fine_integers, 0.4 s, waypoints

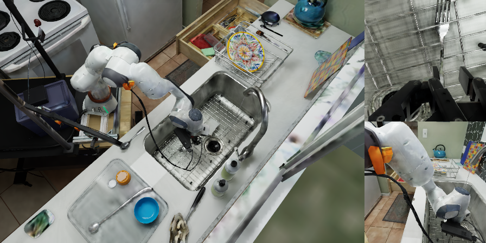R 540 -291 -168, -1 2 -100, -48 88 2, 33. Camera 434 -866 1230, 3 45 -89, 100 -7 0
53997,-29094,-16776,7698,-30437,-274,3319

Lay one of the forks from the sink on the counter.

54481,-29337,-20285,7840,-30392,-68,3361
